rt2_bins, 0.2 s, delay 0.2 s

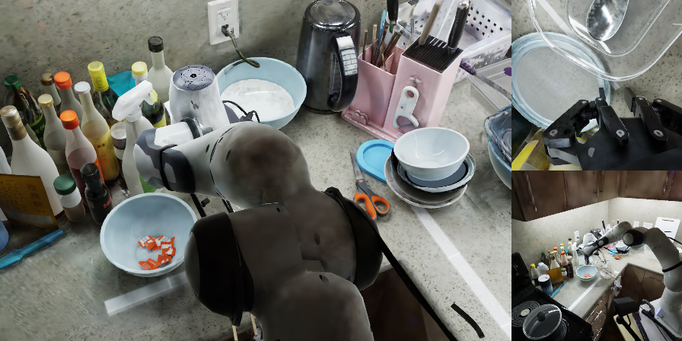R 705 325 24, 13 8 -99, -98 13 -12, 36. Camera -60 75 1017, 63 10 -77, 16 -99 0

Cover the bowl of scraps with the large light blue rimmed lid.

0 128 128 128 128 128 128 151
